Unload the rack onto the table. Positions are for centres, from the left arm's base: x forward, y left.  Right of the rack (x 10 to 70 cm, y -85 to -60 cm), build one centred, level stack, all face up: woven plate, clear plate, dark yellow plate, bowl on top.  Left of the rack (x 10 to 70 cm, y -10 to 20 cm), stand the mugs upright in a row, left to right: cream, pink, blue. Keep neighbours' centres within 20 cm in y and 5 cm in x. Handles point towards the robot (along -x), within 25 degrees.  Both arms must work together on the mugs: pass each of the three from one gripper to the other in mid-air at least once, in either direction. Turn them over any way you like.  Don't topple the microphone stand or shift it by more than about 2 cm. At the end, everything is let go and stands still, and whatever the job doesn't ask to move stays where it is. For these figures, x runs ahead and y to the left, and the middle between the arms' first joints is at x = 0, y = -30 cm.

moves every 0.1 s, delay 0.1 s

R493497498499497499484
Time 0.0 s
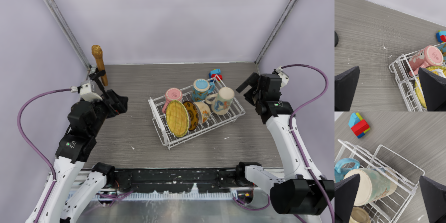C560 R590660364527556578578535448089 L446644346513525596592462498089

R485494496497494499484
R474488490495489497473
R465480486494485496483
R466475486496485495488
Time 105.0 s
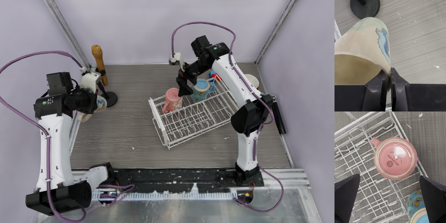C560 R509661374429570499506508599089 L420653343510577563594513469006

R507533507506492488500 L468527491478480497495
R508530504502495489500 L468528490478480497495
R508529501499498490500 L469531489478480498495
R508527500497499490500 L471530488480481498495
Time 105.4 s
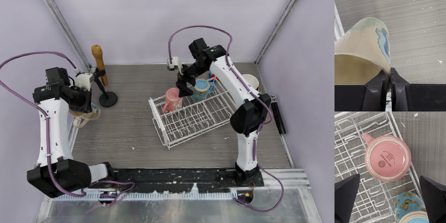C560 R509663376431572500498498600089 L410662344503588547599505485006

R508527499496500490500 L478524487483484499495
R508524499496500491500 L482519487486486499495
R507522498496500491500 L486516487488488500495
R506517497496500493500 L488514487489489500495
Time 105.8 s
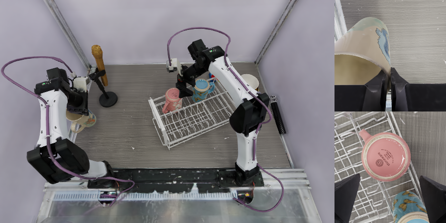C560 R509667376433574500498498600089 L404669344498594534600503497006

R505510497497500495500 L489513487490490500495
R503502498 L491512488490492500495
R501497499 L492510488491493500495
R499495500 L493510488492493500495
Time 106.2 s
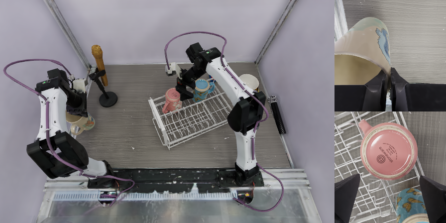C560 R511671375438579497498502600089 L401673344497596529600502503006

R499495501 L494509488493493500495
R498494502 L494509488493493501495
R498495502 L495510487493494500495
R498495502 L496510486492495500495
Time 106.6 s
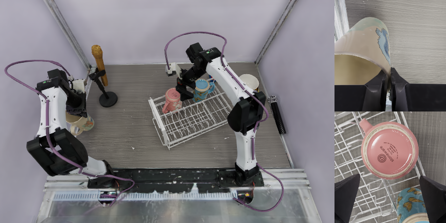C560 R511671375438579497498502600089 L400674344496596527600503506006

R499498500 L498509485492496500495
L499507484492496500495
L500506484493496499495
L500506484493496499495
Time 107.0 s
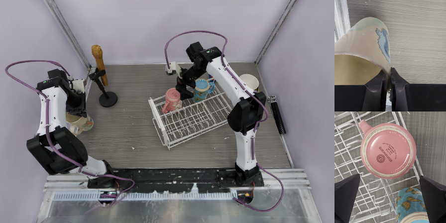C560 R511670376438578497498501600089 L399675345495596527600503507006

L501506484493497499495
L501506484493497499495
L502506485493498499495
L503506487494499499495
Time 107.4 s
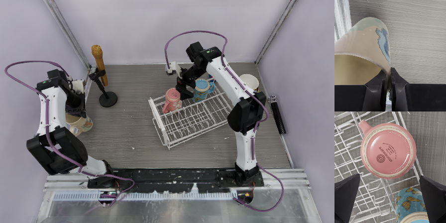C560 R511670376438578497498501600089 L398675344494597525599504509006

L503504491496499499495
L502502495
hold
hold
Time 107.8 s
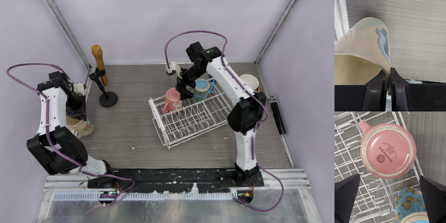C560 R511670375438578497498501600089 L399677341494598521599503511006

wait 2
R495507499 L500506500499500499495
R490515499 L501513499497500499495
R485522498 L501520500496500499495
R481523498 L500524502
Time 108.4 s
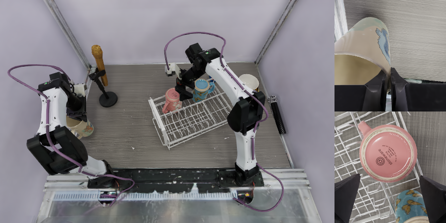C560 R509673375438578496497502600089 L400678340495598518599503511006

R480520501 L498523505
R481519503502502501500 L497519507
R484518503 L497511509503500502495
R487518503 L497506509503500502495
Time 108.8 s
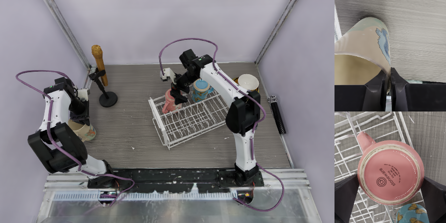C560 R503679374437577496495502600089 L400685338497599514599502511006

R492512502 L497502508503500502495
R497510503500503498500 L497501506
R500511502499503498500 L498501505
R502511502499503497500 L499501504
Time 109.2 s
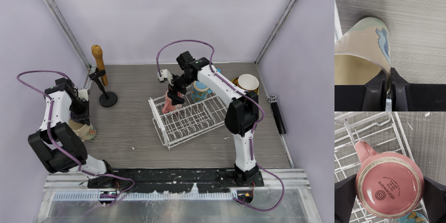C560 R500680374435576497495500600089 L399686339496599516599503511006

R502511501499502497471 L499501504501501500520
R503509501499502497471 L499501503501500500520
R503509501499502497475 L500500502500500500517
R503509501499502497475 L502501502
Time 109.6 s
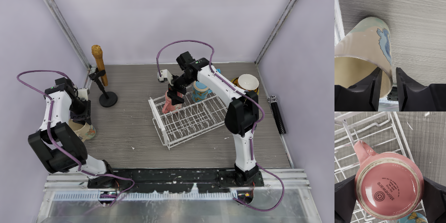C560 R500680375435576497496500600086 L399686340494598517599504511024

R503508501499501497475 L503501501
R503508501 L502501501
R503508500 L502501501
R503508500
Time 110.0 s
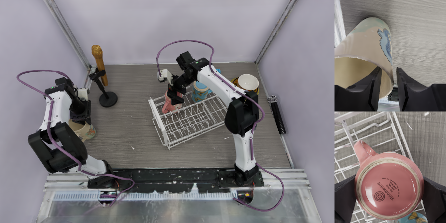C560 R500680375435576498497501600086 L398686340493598517599505512024

R502507500
R502502499 L502494500
R502497499 L502488500
R502487498 L502476499
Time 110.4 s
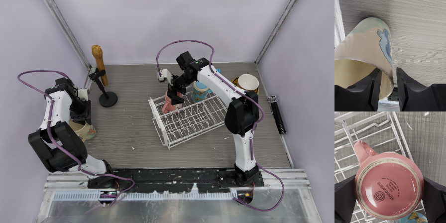C560 R500680375435576498497501600086 L398686340494598516599504512024

R503477498 L503466497
R504464496 L515461496501498495500
R505451495 L526460494502496490500
R509441494501502504490 L540465492503494485505
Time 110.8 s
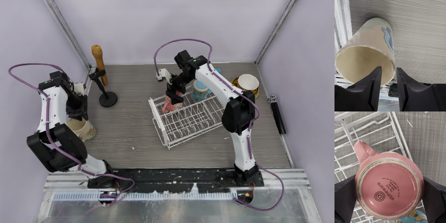C560 R500680376440580497498503600086 L398677342493598520599505513024

R510432490501503510490 L549468491504494482505
R510430488501504514490 L549472491505494482500
R512423485501506518490 L551472491505494481500
R511424484501506518490 L537478493504495485500
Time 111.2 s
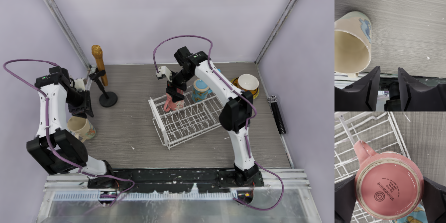C560 R502677377442581497500503600086 L409669342504597523598492518029

R508426482501504517490 L526484494502497489500
R507424478501504520490 L529483495502497488500
R505423478501505523490 L538479495503496485500
R504430480501505522490 L535480496504497487505
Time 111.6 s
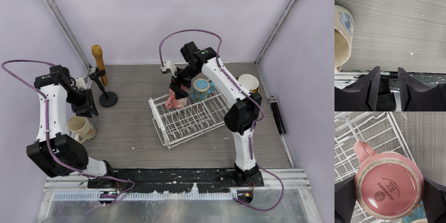C560 R506669376438579501506503600086 L416666341513596524596482523029

R507423476501506524490 L540476494504497485505
R503431477501504522490 L529480494503498489500
R501427478504504525490 L536478494503498486500
R501420482507505528490 L541475493503497483500
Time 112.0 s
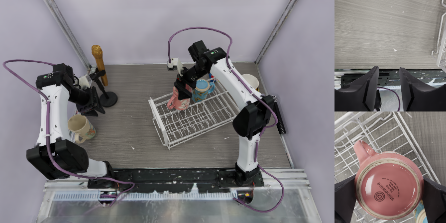C560 R510664371434575502515510598086 L424662341521594527593472525033

R499425487509503526490 L535478493502498485500
R496428491510501523490 L525482494502498489500
R492435495511498520490 L515487495502499493500
R495435488510500522490 L525483494501499490500
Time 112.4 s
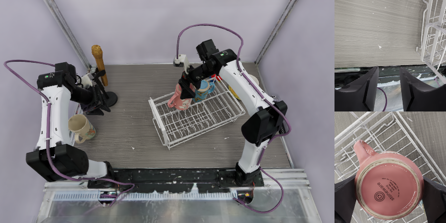C560 R513658368428569507521512597086 L431658340529591529589463528033

R500428480509502526490 L537476493501499485500
R500429480509502525490 L534477493502499486500
R498426486512499523490 L524481493502499489500
R496421486513500525490 L527479492502498488500
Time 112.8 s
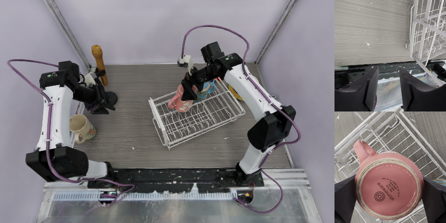C560 R515655365424565510526516595086 L437655340536589529585456529033

R495433488512498522490 L523482493501499490500
R502427473511501527490 L540471492500499483500
R501428476512500525490 L532474493501499485500
R499431479513498523490 L525478493501499488500
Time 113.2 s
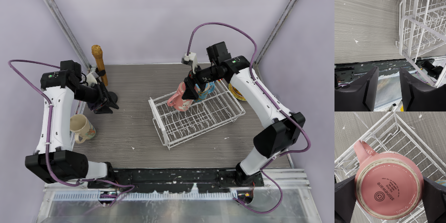C560 R516651362420559515530518594086 L443651340542586530580449531033

R499420474514499528490 L533472491500498484500
R497430480514498525490 L528476492500499486500
R501432470512499527490 L536468492500499483500
R499431476514496523490 L526474493501499487500
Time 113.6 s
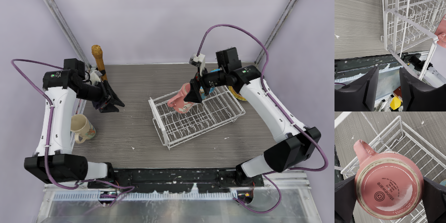C560 R517646357416550520534521592086 L450647339550581530574442534033

R499430471515497526490 L531469494500499484500
R501428465515497527490 L535465493500499482500
R502431459516498530490 L540457494499499479500
R501432465516496526490 L531464495500499483500
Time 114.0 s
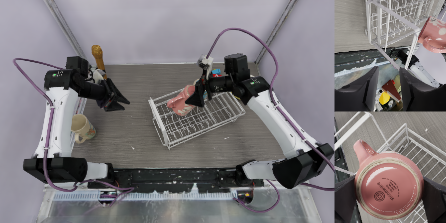C560 R519642350412540525536525590086 L458641339558576529566435538033

R499429466519495527490 L530461496500499482500
R499430466519495527490 L531460496499498481500
R500440471518495523490 L527466496500500484500
R500438468518495523490 L528461495499500483500
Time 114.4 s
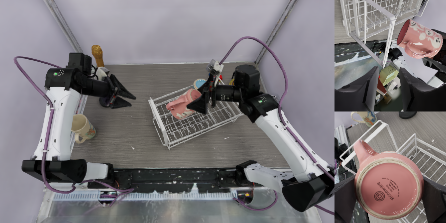C560 R519637342408525529536529589086 L465633338567569528556429542033

R498433467521495524490 L528457495498500482500
R498435464521496526490 L533450495498500480500
R499438468520496522490 L527459496498501483500
R499434471522497523490 L525460496496501483500
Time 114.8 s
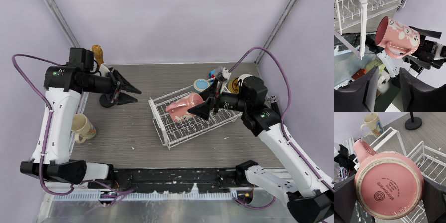C560 R519635336406512531533532589086 L473623337574561528546423544033

R499431475522499524490 L524458496495501482500
R499433474522500526490 L528451495495502480500
R501436476521500522490 L523459494497503483500
R503429478522501524490 L521456493496503483500
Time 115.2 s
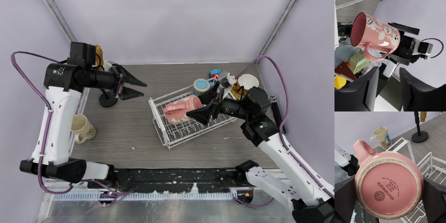C560 R517631332405498532529533590086 L479613337581552526535420550033

R504425480522502525490 L520454492495503483500
R504424480522503527490 L522448491494504482500
R506430480521502524490 L517458491496504485500
R510434482520502520490 L511471493498504489500
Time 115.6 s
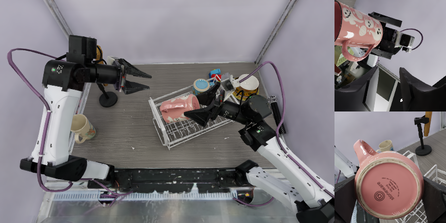C560 R515626330407486533527533590086 L484602336587542524524420554033

R511426483520504525490 L511470492496504488500
R511429483520504522490 L510474492498504490500
R509421481520505528490 L514462489497505487500
R511427482519504525490 L510468490499505490500
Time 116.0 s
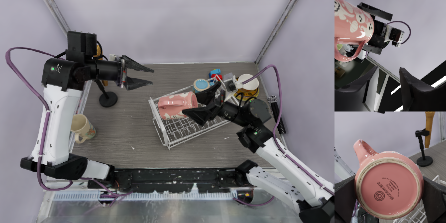C560 R513621330409477535527533591086 L487596336590537521518421559033

R512427485518505526490 L509472491500505491500
R515429487517506525490 L506479492500504493500
R516430487516506525490 L505484492500504494500
R516431485516505524490 L505485492501504495500
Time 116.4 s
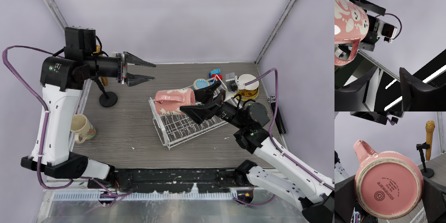C560 R511616330414467538527533590086 L489590335593532520514422561033

R518432484516504523490 L505485492502505495500
R519436483516503521490 L504486493503505495500
R520436483516503521490 L503489494503504496500
R520435482516503522490 L502490494504504496500
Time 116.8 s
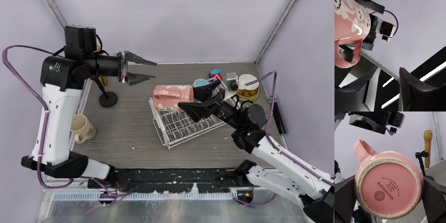C560 R510613331417461541528535590086 L489589335593531519513423563033

R519434481515503522490 L502491493504504497500
R520437480515502521490 L502491493504504497500
R522439480515502519490 L502493493503504497500
R523440480516501518490 L501494495503503498500
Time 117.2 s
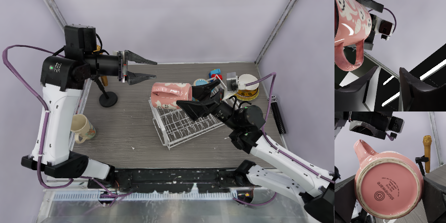C560 R509611332420457543528536589086 L490588334594529518512422562033

R523441479516501517490 L500496496
R522442478516500516490 L500498498
R522443478515500516490
R521444478515500516490
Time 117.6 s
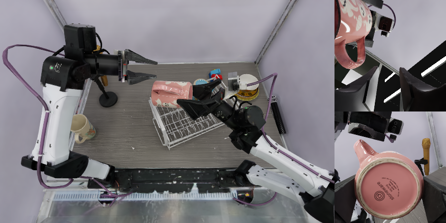C560 R510610332422455543529536589086 L490587333595527516512421560033

R520448480514500515490
R516455483513500512490
R510469489509500508490
R505486495505500504490
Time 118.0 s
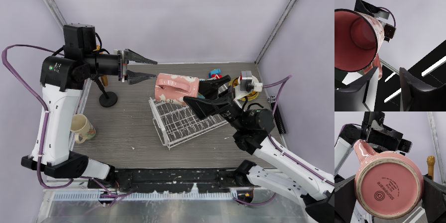C560 R514598327427443538525529592086 L490586333595527516512421560033

hold
R496509504
R495511506497500497490
R495511505497500497490
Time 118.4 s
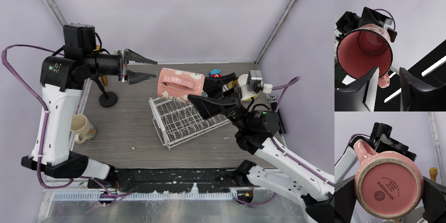C560 R516593325430437535524525594086 L490586333595527516512421560033

R495511505497500497490
R496510504498500497490
R497509504498500497490
R497509503498500498490
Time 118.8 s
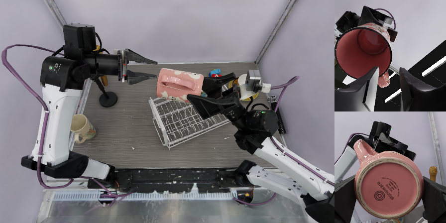C560 R515594326430438535524526594086 L490586333595527516512421559033

R497508502
R497507501
R498505501
R499503501
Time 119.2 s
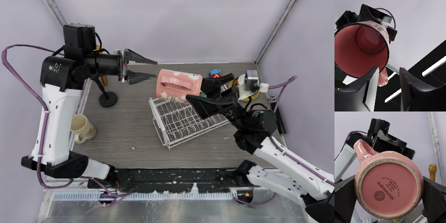C560 R515595326429440536524527593086 L490586333595527516512421559033

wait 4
R501499499
hold
R501498499
R501498498
R500498498
R500498498 L500503502499500499500
R501498499 L500506503498501497500
R501498499 L501510505497501496500
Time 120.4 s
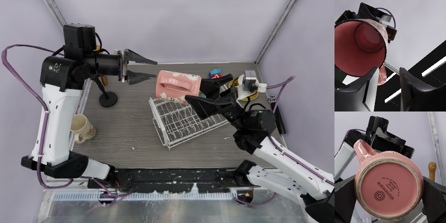C560 R515596327428441537524528593086 L490587333595527516513421560033

R501498499 L503511505496502494500
R501498499 L510505505498502494500
R501498499 L515501503500502495500
R501498499 L516497501501503496500
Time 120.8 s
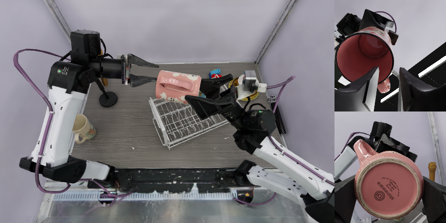C560 R515596327428441536524528593086 L491591335595526515511423563033

R500498498 L514499503501501497500
R501498499 L512501507
R501498499 L511504509
R501498500 L511505508
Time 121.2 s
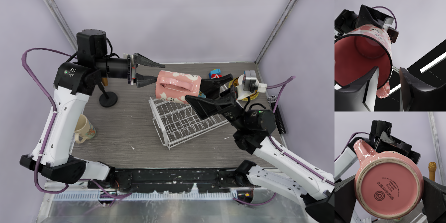C560 R515596327428440536524528593086 L496590334596524513512421561033

R501498500 L508505509
L508506509
L509506509
L510507509
